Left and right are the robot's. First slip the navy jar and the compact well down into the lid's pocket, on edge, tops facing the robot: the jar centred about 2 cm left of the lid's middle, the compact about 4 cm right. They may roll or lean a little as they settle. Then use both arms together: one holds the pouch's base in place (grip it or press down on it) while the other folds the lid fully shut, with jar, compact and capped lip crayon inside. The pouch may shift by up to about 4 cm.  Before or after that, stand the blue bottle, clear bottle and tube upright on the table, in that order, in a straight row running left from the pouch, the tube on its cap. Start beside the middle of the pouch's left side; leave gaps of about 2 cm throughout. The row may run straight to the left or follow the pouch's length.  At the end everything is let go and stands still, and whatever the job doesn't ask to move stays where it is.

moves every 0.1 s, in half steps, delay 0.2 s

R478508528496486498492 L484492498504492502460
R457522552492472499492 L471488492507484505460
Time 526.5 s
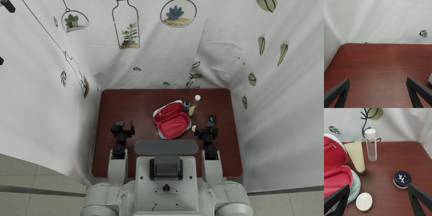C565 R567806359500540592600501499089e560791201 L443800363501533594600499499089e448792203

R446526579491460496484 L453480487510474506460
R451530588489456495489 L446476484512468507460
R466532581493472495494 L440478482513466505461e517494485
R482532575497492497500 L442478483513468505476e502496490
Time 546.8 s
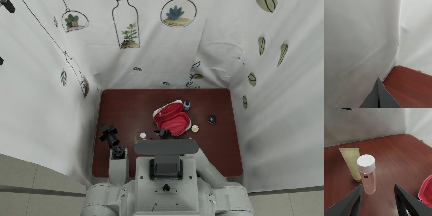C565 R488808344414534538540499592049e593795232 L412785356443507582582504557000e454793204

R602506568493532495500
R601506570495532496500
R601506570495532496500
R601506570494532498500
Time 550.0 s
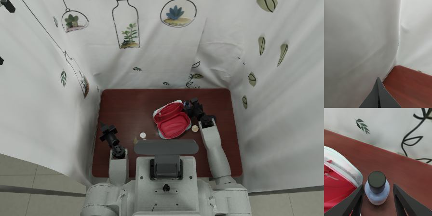C565 R545819401460546579589500545046e583799250 L412785356443507582582504557000e454793204

R491504501500500500491
R493502497500500500473
R497502497500500500478
R501502498500500500489
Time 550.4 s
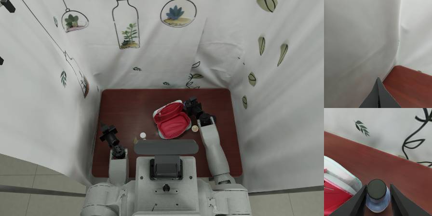C565 R544819403460546579589500545031e581799252 L412785356443507582582504557000e454793204

R501502498500500500489
R500502500500500500489
R502486496
R502470494
R504452491
R505436493
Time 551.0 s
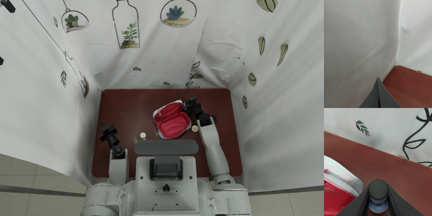C565 R543819403461547579590500545026e581799252 L412785356443507582582504557000e454793204

R506444496
R503460497
R501480498
R501490498
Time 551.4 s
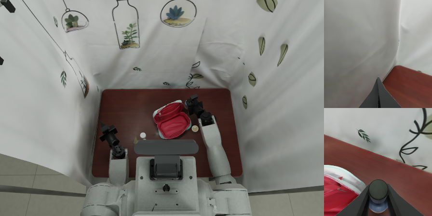C565 R544810401461547579590500544026e582799252 L412785356443507582582504557000e454793204

R502494501
R502496501
R500496500
R500496500
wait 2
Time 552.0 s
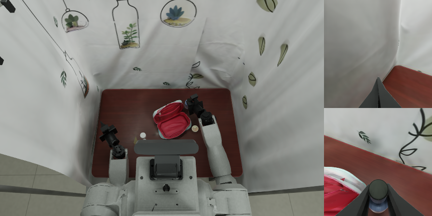C565 R544809401461547579590500544026e583799251 L412785356443507582582504557000e454793204

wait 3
R513490473
R527482444500498500490
R523476408499492497490
R511484385497486497490
R461490391498480499490
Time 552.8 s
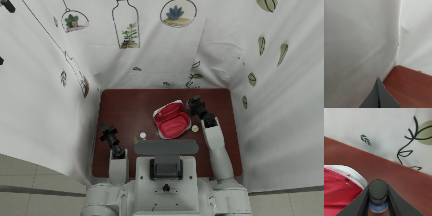C565 R547804395460545580589499545026e586798246 L412785356443507582582504557000e454793204

R424496406498480499490
R392502425498478499490
R384498435500478500490
R389504443500480500490
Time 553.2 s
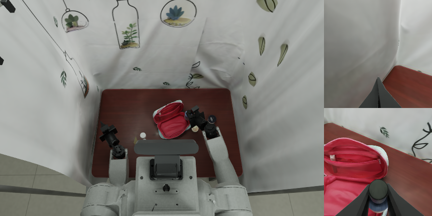C565 R542802378452547574584499554026e592795233 L412785356443507582582504557000e454793204

R391504444500482500490
R387504445500482500490
R383504443500480500490
R388508447500482500490
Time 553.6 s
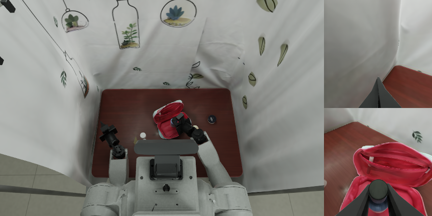C565 R515802364440547565573500568026e590795230 L412785356443507582582504557000e454793204

R391512451502486501490
R404524460502490501490
R414536467500492500490
R452556485
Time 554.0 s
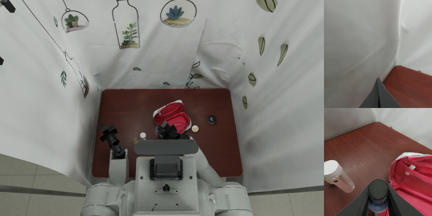C565 R493804352432546557564500577026e585797229 L412785356443507582582504557000e454793204

R483570499
R500564504
R501556498
R500536496
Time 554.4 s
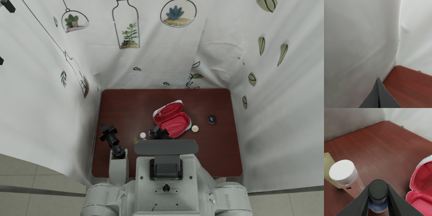C565 R484814349430546555562500578026e580798228 L412785356443507582582504557000e454793204

R499518497
R499512497
R498506499
R498506499
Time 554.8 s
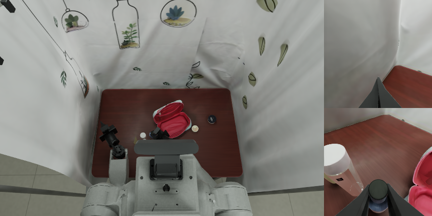C565 R484819349431546555562500578026e580797227 L412785356443507582582504557000e454793204

R498506499
R498504499
R498504499
R498504499
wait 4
R499502497500500500515
R501502498500500500515
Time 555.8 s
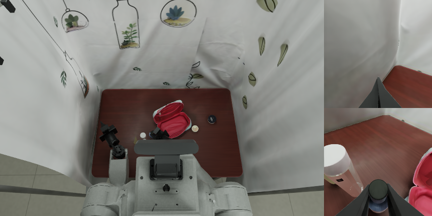C565 R484819349431546556562499578026e580797227 L412785356443507582582504557000e454793204

R501502498500500500512
hold
hold
hold
